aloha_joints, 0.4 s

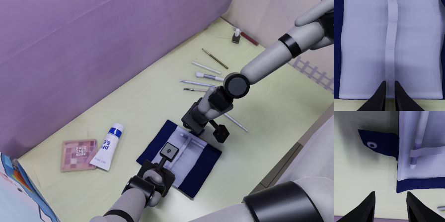R joints -59 48 -92 -115 -74 -10 -52, 357 -71 62, 38 5 -92, -13 99 0, 34. L joints -68 48 -110 -98 41 5 -12, 302 107 24, 9 -50 -86, -99 -17 0, 10. Camera 103 303 889, 35 -37 -86, -72 -69 0
[-1.183, 0.837, -1.926, -1.717, 0.715, 0.088, -0.214, 0.11, -1.027, 0.842, -1.600, -2.012, -1.294, -0.179, -0.908, 0.38]

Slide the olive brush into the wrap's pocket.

[-1.182, 0.837, -1.928, -1.719, 0.718, 0.093, -0.215, 0.00, -1.067, 0.935, -1.549, -1.920, -1.252, -0.297, -0.763, 0.40]
